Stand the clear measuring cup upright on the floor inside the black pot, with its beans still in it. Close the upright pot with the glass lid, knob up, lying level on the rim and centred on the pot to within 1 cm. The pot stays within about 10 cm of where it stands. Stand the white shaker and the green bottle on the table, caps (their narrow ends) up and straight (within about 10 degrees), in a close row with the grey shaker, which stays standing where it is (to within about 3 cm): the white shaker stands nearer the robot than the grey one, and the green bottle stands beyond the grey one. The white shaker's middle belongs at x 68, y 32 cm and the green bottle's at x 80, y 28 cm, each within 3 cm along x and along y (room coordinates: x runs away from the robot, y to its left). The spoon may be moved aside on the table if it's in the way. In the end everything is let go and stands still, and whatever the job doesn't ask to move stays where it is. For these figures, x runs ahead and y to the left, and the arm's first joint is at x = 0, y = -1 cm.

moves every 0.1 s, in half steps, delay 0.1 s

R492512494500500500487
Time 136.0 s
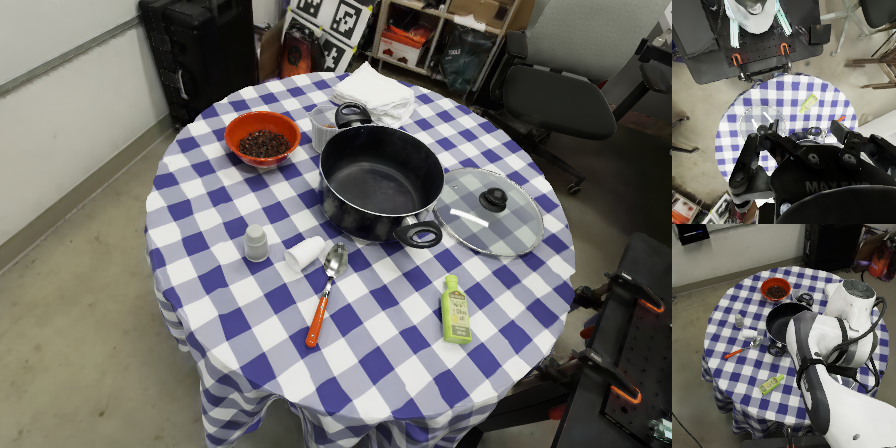C553 R604558325489598483419482444084e695473251

R486524488500500500487
R468552475494506500490
R450576462489512500500
R431604447472526496500
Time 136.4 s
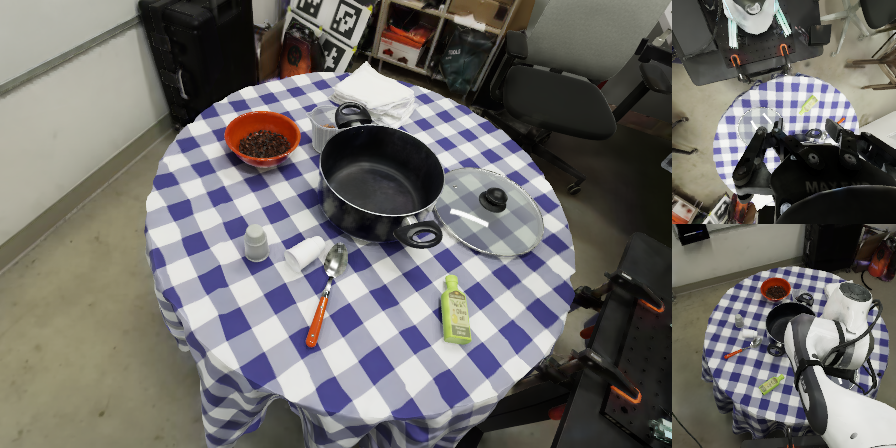C553 R603562323490598482419481445071e694473252

R419624439458536493500
R412636437444546487500
R410642440437550483500
R408644444433552476500
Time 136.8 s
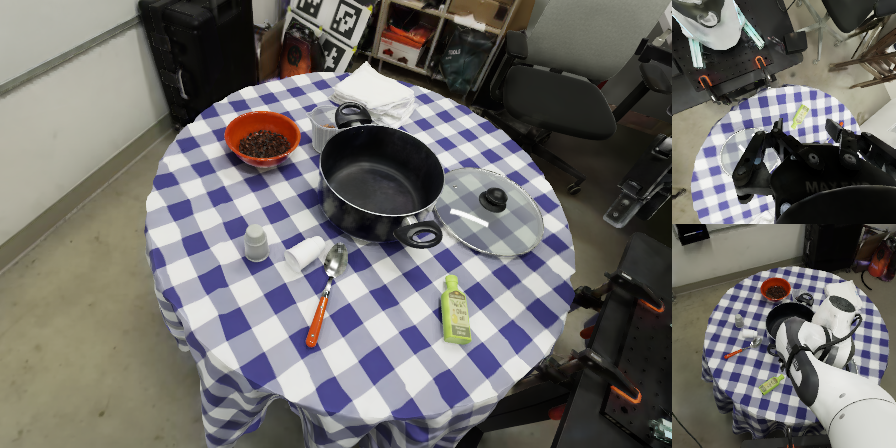C553 R594578312487593464411474464071e684469262

R404642448431552471500
R399642452432550466500
R396644455432546463500
R402644458437538463500
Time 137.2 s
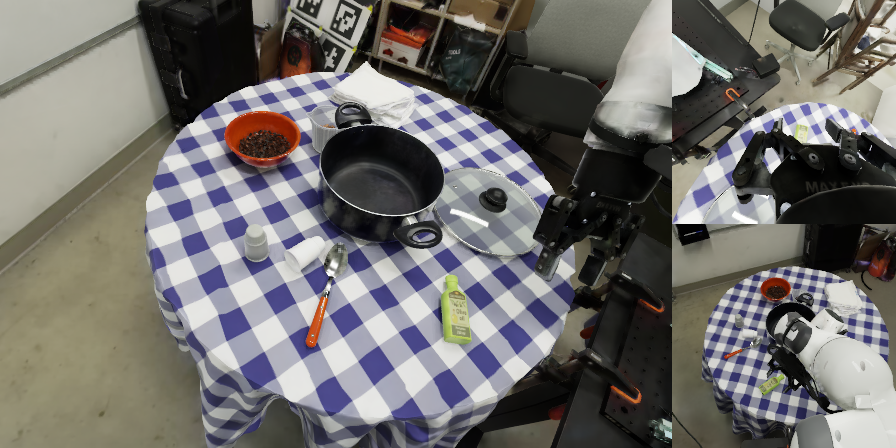C553 R583598301485578439402478496071e661468281

R409640460443530466500
R422624470455522473500
R430608478468514481500
R444578487480508488500
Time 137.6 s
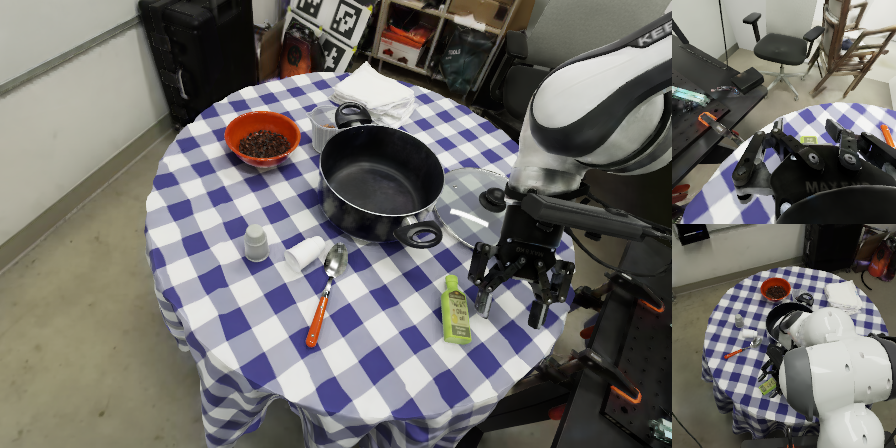C553 R574618295486563423401495514071e636478299

R455554493487506493500
R465524498492504497500
R473506501493504498500
R479496501
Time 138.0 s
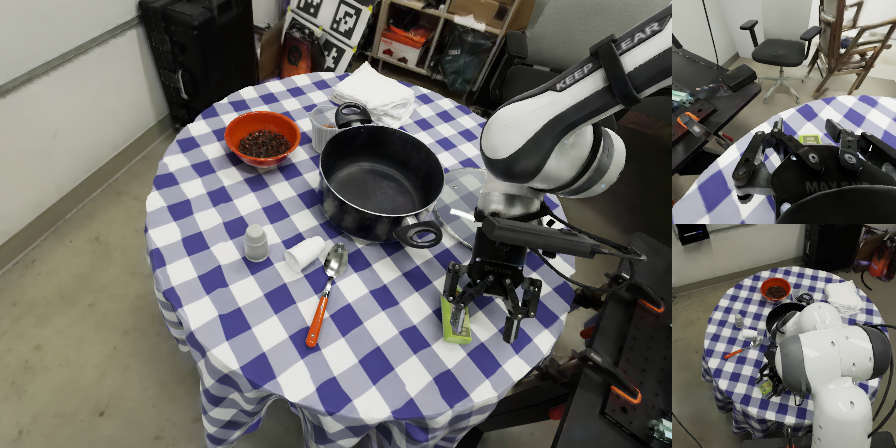C553 R570628293487559420401500516071e627486306

R480492500
R483492500
R484492498
R487494498
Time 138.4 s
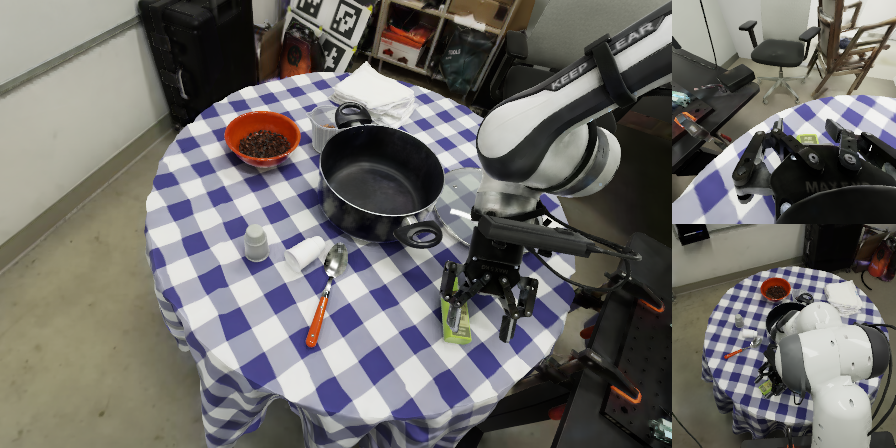C553 R569627294486558420401499516071e626487306

R493498498
hold
hold
hold
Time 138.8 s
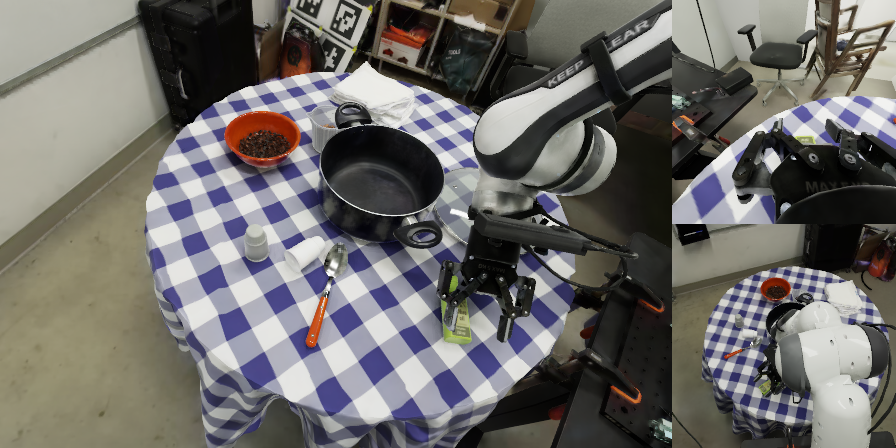C553 R567627293486557419402500517071e626487306

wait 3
R500510503
R500522503
R498546513
R498566521
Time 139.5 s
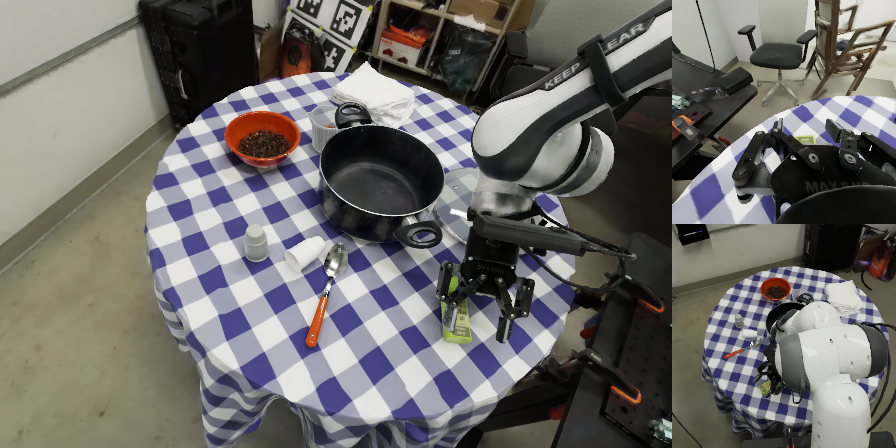C553 R567628293486557419402501518071e625488307

R498570541
R500566555
R501556562504500504500
R503538550504498504500
